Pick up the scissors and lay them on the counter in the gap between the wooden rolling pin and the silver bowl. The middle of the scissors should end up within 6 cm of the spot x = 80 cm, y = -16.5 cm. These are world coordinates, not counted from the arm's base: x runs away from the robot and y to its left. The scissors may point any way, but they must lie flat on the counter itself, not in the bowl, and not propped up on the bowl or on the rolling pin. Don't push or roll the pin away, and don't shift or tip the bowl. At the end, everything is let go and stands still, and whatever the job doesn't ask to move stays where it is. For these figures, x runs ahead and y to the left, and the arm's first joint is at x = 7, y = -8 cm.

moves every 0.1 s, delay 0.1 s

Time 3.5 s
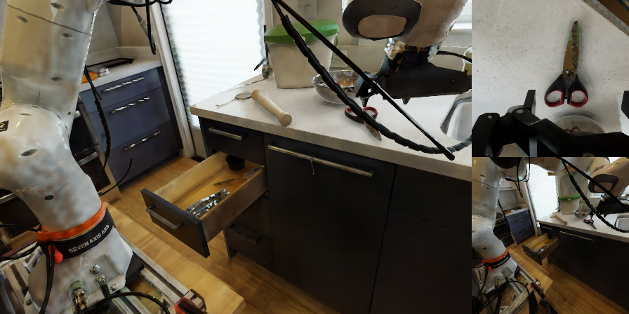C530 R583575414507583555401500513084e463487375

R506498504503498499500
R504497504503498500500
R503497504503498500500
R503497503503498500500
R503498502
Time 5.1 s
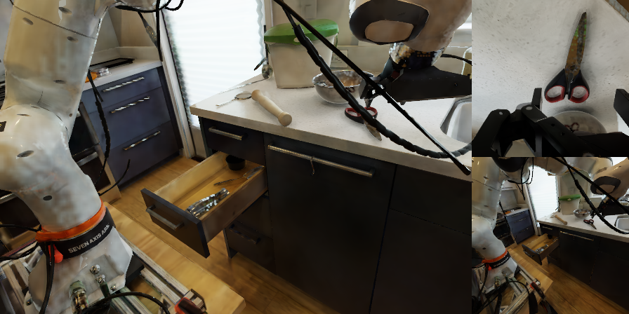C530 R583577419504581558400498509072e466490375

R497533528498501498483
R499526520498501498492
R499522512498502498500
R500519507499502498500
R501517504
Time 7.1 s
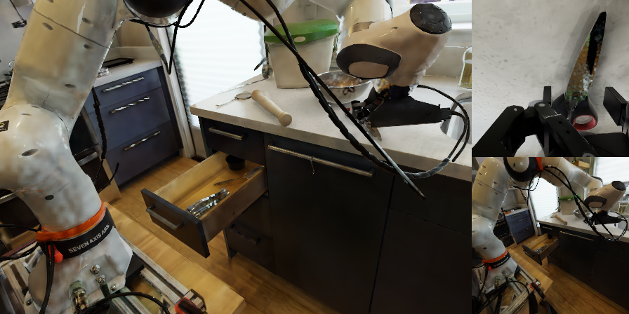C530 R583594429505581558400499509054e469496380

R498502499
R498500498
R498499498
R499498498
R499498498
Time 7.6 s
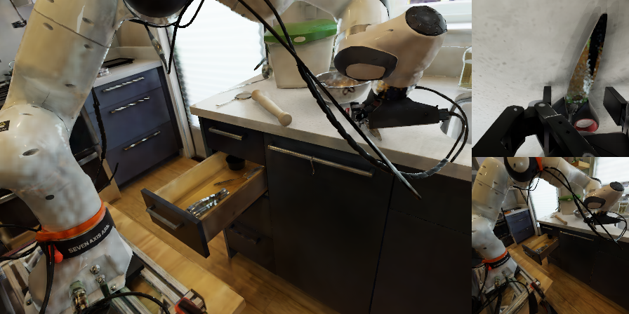C530 R583595429505582557400500510054e469496381

R499498498
R499498498
R498498499
R498498500
R498498500
R498499500
hold
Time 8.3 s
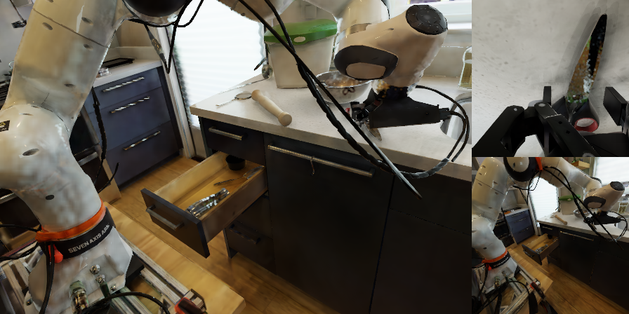C530 R583595429506582557400500510054e469496381

hold
hold
hold
hold
R500500499500500500460
R500500500500500500460
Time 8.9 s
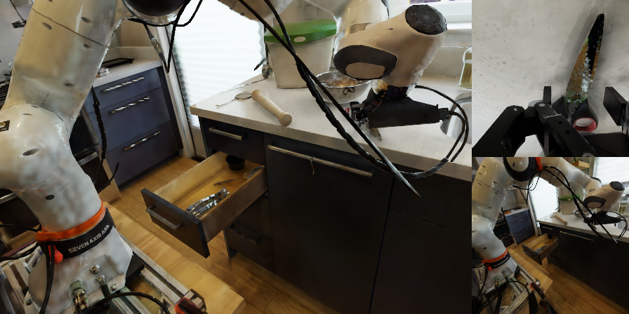C530 R582595429505582557400500510051e469496381

R500500500500500500460
R500500500500500500460
R500500500500500500466
R500500500500500500475
R500500500500500500477
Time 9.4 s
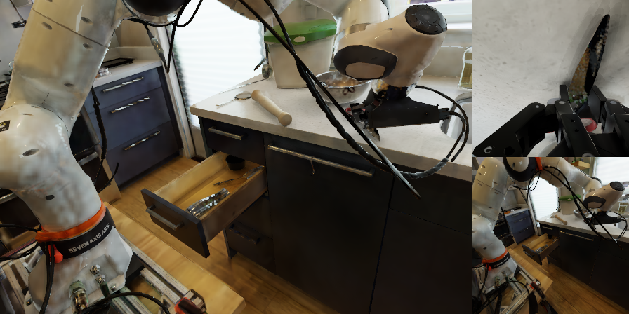C530 R582595429506582557400500510023e468495381

R500500500500500500477
R500500500500500500477
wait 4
R496486500
R492472501
R487451502
R482434502
R481432502
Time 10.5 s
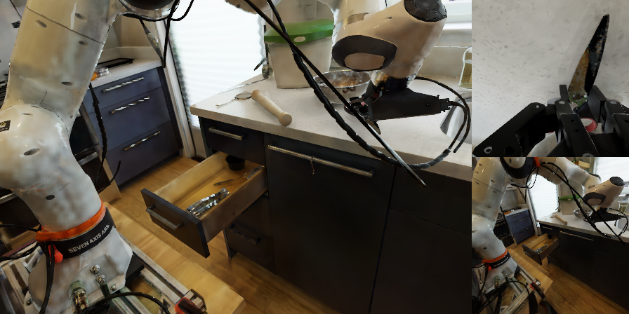C530 R581585429506582556400502508023e465491380

R481437501501502502490
R486460500501502503490
R490480500501503503490
R495495500500503503490
R498502501500502503490
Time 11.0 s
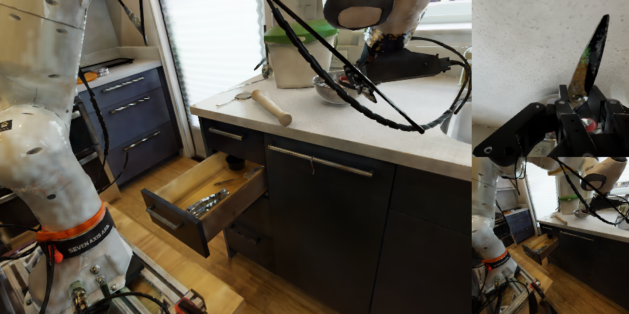C530 R576569429506582557400502508023e458483377

R500502502500502503490
R501499502500502502490
R502499502
R502499502
R503499501
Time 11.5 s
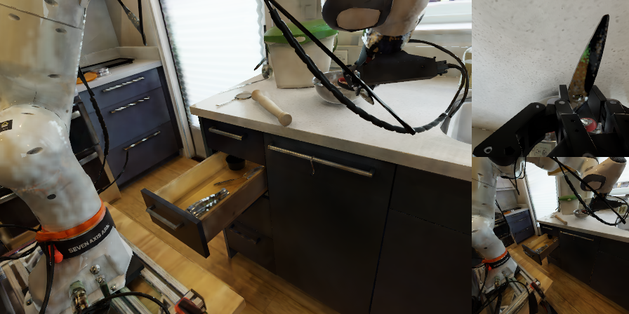C530 R576570430506582557400500510023e458483377

R503499501
R503499500
R503499500
R502500501
R502501501
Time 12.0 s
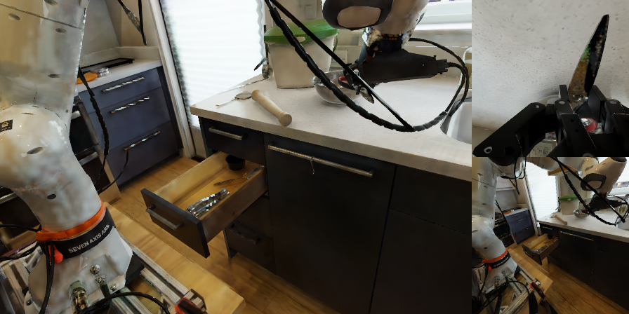C530 R576569430506582557400500510023e458483377

R502502501
R501502500
R501502500
hold
hold
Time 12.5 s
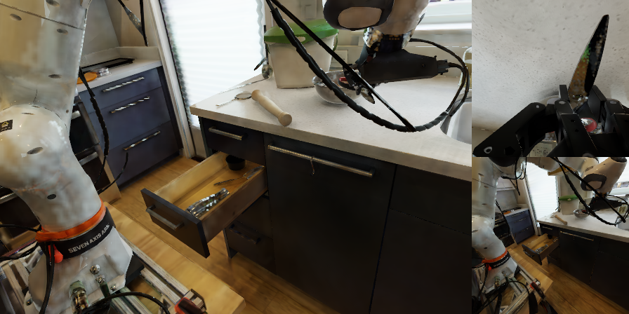C530 R576570430505582557400500510023e458484378

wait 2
R491499509500497500490
R483500519500494500490
R474499530500491500490
R468499537500489499490
R465498537501488499490
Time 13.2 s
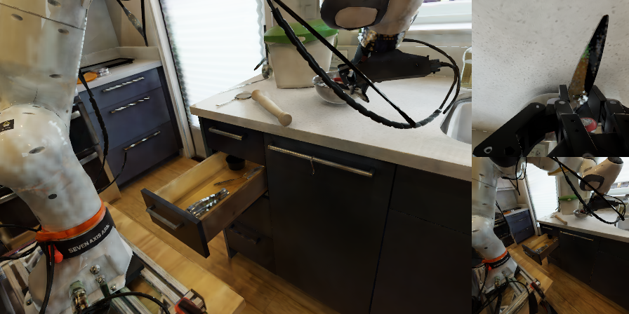C530 R572570437501582557400499504023e458484379

R462497535501488499490
R460496533501487499490
R459495531501487498490
R467495520501490498490
R466495521502490498490
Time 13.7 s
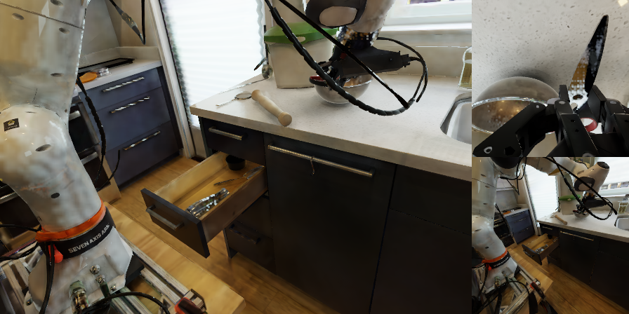C530 R562571451493583556400498491023e455483383

R465496522502490498490
R466497521501491499490
R464497524501491499490
R463496525501492499490
R464497524501493498490
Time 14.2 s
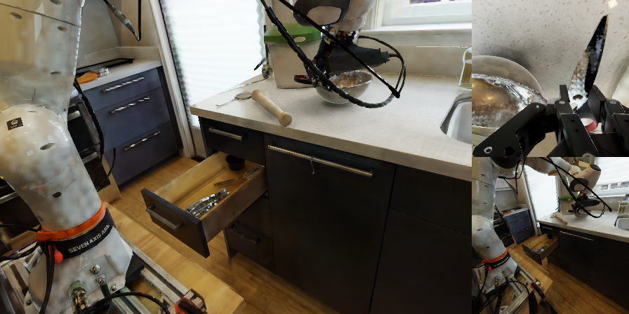C530 R553570461488582556402498482023e453482385

R466499523501494498490
R471505519501495498490
R477512517501497498490
R485521511501498497490
R491527508501499497490
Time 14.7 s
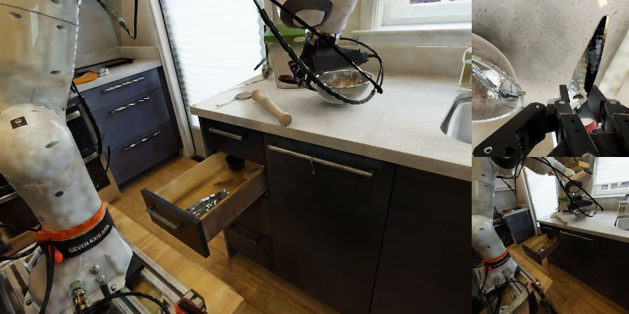C530 R544573470484582555403497476023e451482387

R497532505501499497490
R501534504502499497490
R504534504503499497490
R504530505503500497490
R504523505504500497490
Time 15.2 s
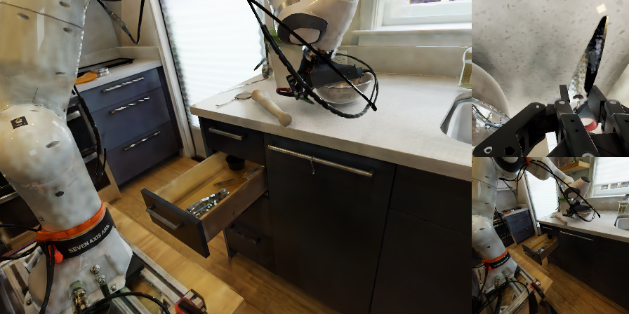C530 R543585470484584553403497475023e453485389

R503518506504500497490
R503513506505500497490
R503511505505500498490
R503509505505500498490
R503507505504500498490
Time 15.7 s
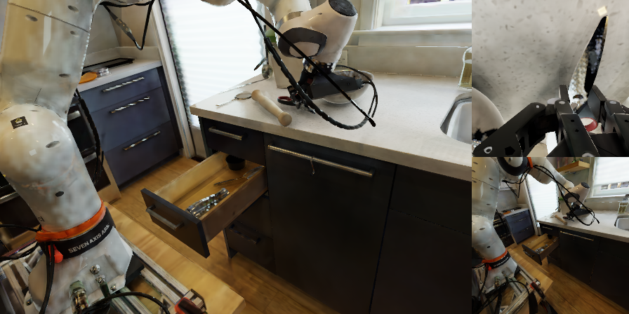C530 R544591470484584553403497475023e455487391

R503507505504500497490
R503507506505500497490
R503506506505500497490
R502505505505500498490
R502503504504500498490
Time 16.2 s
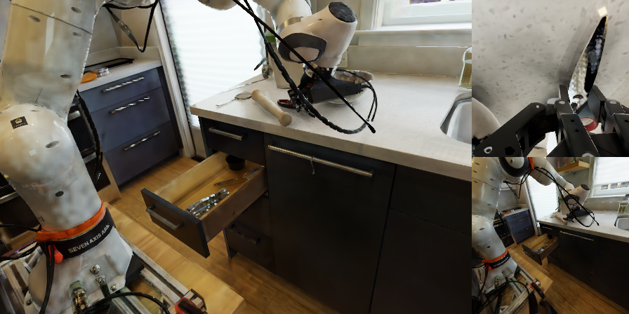C530 R544594471484583553403497475023e456488391

R502502504504500498490
R502502504504500498490
R502502504504500498490
R502502504504500498490
R502502504504500498490
R502501503503500498490
hold
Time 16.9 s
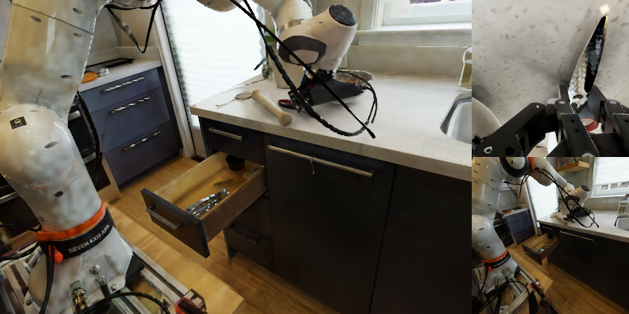C530 R545594472485582555403499475023e456489391

hold
R498499500
R498499500
R498499499
R498499499
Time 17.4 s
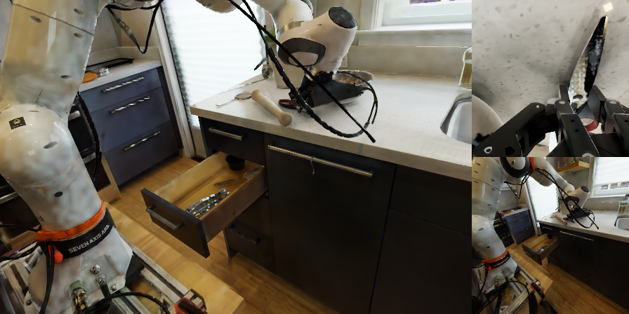C530 R545595472486582556403500475023e457489391

R498498499
R498498499
R498498499
R498498499500500500527
R498498499500500500527
R499498499500500500527
R499499499500500500519
R499501499500500500511
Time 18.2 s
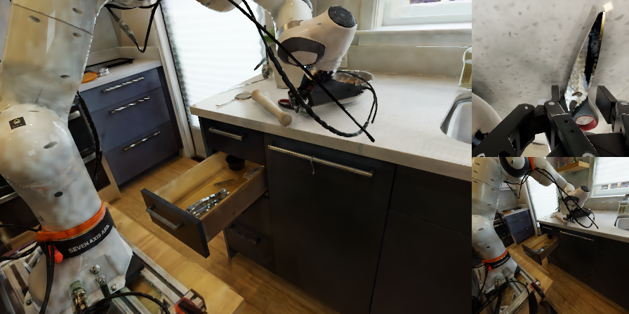C530 R545594472486582556403500475048e456488391

R499502499
R500502500
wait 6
R502491496
R503482491
R505468483500500500513
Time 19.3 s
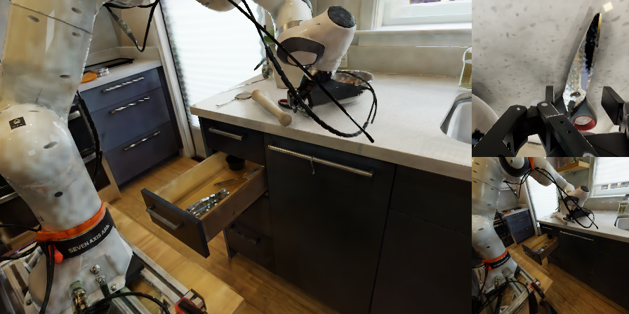C530 R545593472486582556403500475050e456487390

R506457475500500501513
R504450468499499502523
R502449465498499502514
R499456467497499502521
R497463471496500503513
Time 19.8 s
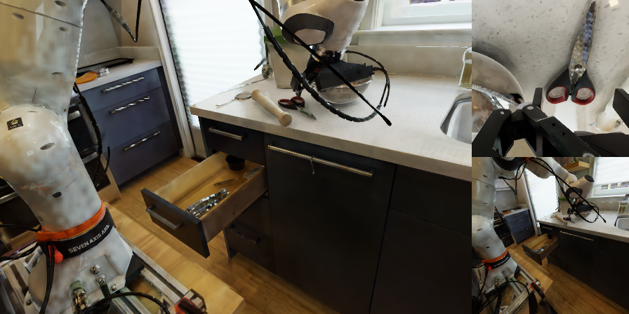C530 R549576464488580559403504475078e453482385

R494479479495500504506
R493492485495500504500
R493500490495500504500
R494504491495500504500
R495504492495500503500
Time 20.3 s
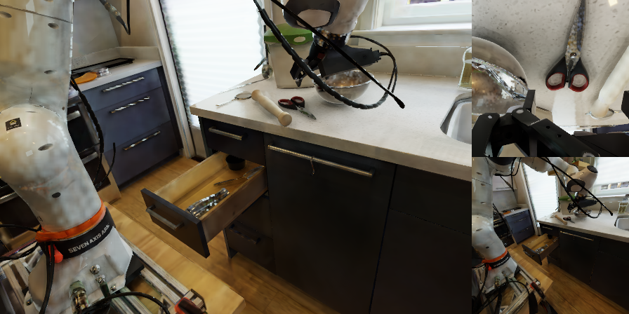C530 R549570461488580559403504475084e450479382

R496503492495500503500
R497501494497500503500
R499499496
R501498498
R502498499
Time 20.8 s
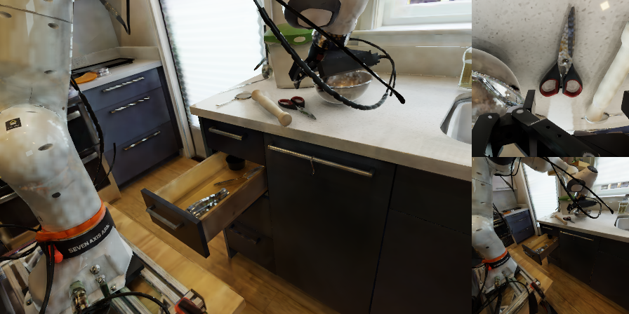C530 R547571459485582556403500475084e450479382

R502498501
R501499501
hold
hold
hold
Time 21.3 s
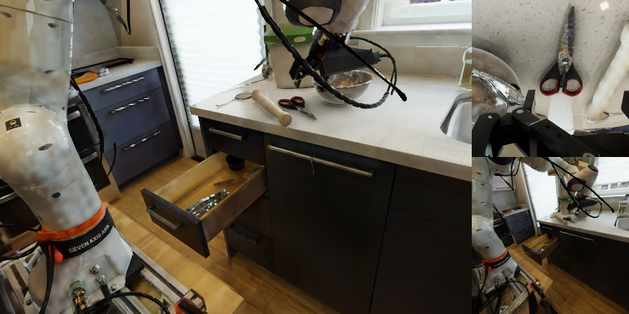C530 R548570459485582556403500475084e450479382

hold
hold
hold
hold
hold
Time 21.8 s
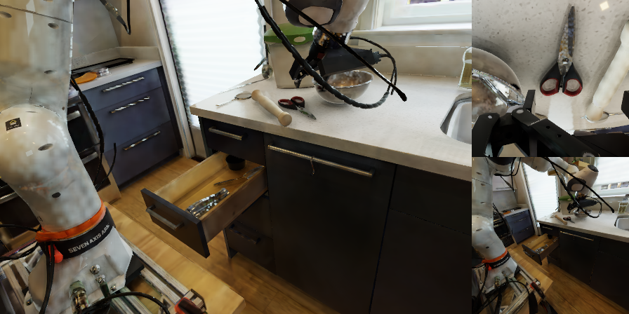C530 R548570459485582556403500475084e450479382

hold
hold
hold
hold
hold
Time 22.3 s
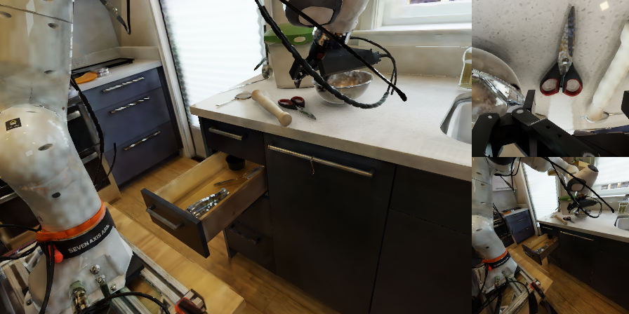C530 R548570459485582556403500475084e450479382

done
